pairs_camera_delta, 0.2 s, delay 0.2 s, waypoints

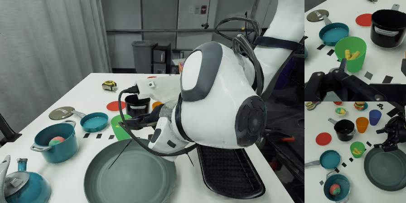R -31 53 511, -48 8 87, 85 -18 49, 87. Camera 420, -1 -87 -49

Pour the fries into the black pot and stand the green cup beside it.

position x=-25 y=+21 z=+5 rotation rx=+3.8 ry=-6.5 rz=-6.8
